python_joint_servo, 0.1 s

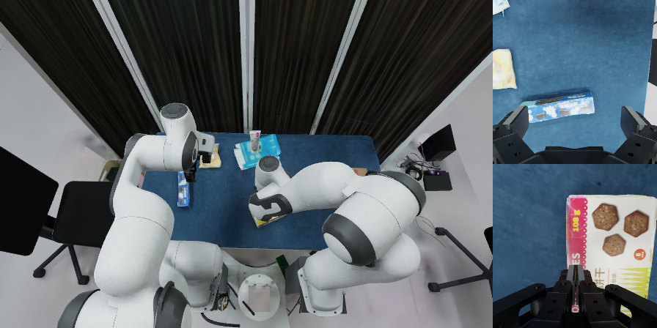R joints 17 -3 22 -161 2 158 56, 297 -20 92, 0 0 -100, -90 -43 0, 1. L joints 0 -41 0 -154 1 111 46, 324 247 316, -3 1 -100, -100 3 3, 85. Camera -102 39 1173, 47 2 -88, 2 -100 -1
right.servo_j([0.300, -0.050, 0.377, -2.802, 0.043, 2.754, 0.969])
right.gripper.move(0.001)
left.servo_j([-0.005, -0.708, -0.006, -2.682, 0.012, 1.946, 0.797])
left.gripper.move(0.085)

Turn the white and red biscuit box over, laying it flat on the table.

right.servo_j([0.299, -0.049, 0.377, -2.802, 0.042, 2.755, 0.969])
right.gripper.move(0.000)
